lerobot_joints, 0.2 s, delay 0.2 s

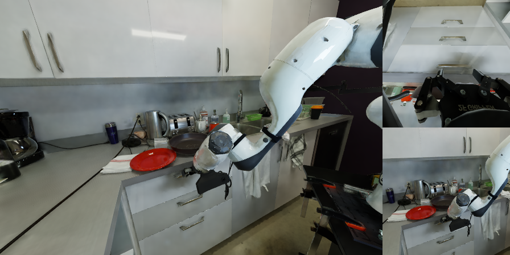R joints 41 42 -25 -104 -58 154 114, 698 160 -26, 54 -42 -73, 60 80 -1, 88. Camera 417 613 351, 51 -82 -25, -86 -51 -7
{"j1.pos": 41.3, "j2.pos": 42.4, "j3.pos": -25.2, "j4.pos": -103.9, "j5.pos": -57.6, "j6.pos": 154.2, "j7.pos": 113.7, "grip.pos": 99}

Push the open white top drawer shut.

{"done": true}
